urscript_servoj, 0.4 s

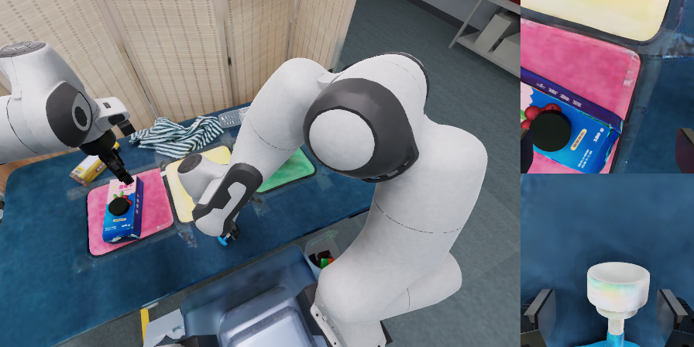R joints -8 21 41 -142 -21 142 68, 319 -3 23, -22 -12 -97, -85 -46 25, 60. L joints -1 -12 -3 -132 0 120 22, 474 213 289, 0 1 -100, -94 -33 0, 85. Camera 6 -4 817, 52 -19 -83, -36 -93 0
servoj([-0.1346, 0.3752, 0.7095, -2.4824, -0.3588, 2.4771, 1.1850]) # right
rq_move(75) # right
servoj([-0.0180, -0.2102, -0.0609, -2.3034, -0.0082, 2.0898, 0.3774]) # left
rq_move(0) # left

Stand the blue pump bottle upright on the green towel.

servoj([-0.1897, 0.3013, 0.7808, -2.4939, -0.2853, 2.4300, 1.1345]) # right
rq_move(74) # right
